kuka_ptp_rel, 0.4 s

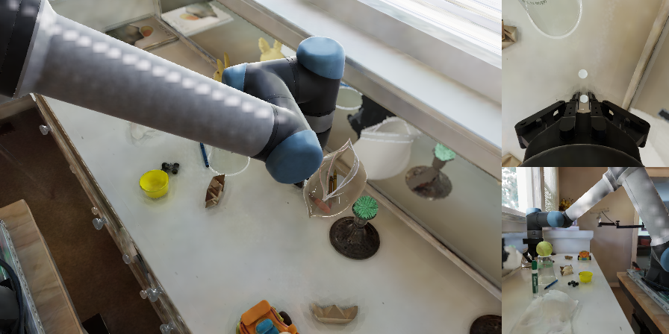R joints -201 -60 95 -125 -90 -125, 638 -99 20, 0 0 -100, 97 24 0, 17. Camera 235 -464 629, 40 55 -74, 81 -59 0

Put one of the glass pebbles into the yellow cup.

PTP_REL {A1 -0.01, A2 -1.39, A3 -0.81, A4 2.18, A5 0.00, A6 -0.01}
GRIP(0.1)
